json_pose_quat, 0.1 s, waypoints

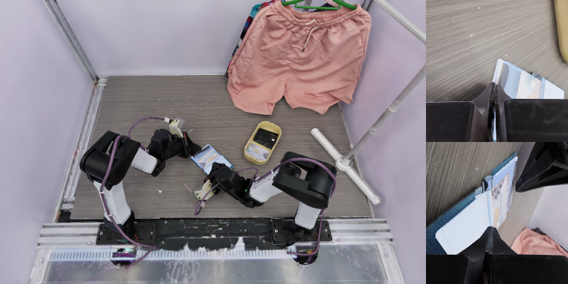R 246 -5 30, 62 58 -53, 41 34 85, 0. L 334 60 23, 59 -70 -39, -43 -69 58, 0. Camera -175 -11 949, 50 1 -87, -1 -100 -2
{"right": {"position": [0.246, -0.005, 0.030], "rotation": [0.186, 0.360, 0.797, 0.448], "gripper": 0.000}, "left": {"position": [0.334, 0.060, 0.023], "rotation": [0.387, 0.831, -0.077, 0.393], "gripper": 0.000}}

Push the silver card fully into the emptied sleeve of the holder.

{"right": {"position": [0.243, -0.011, 0.025], "rotation": [0.195, 0.356, 0.801, 0.441]}, "left": {"position": [0.326, 0.064, 0.013], "rotation": [0.381, 0.842, -0.072, 0.375]}}
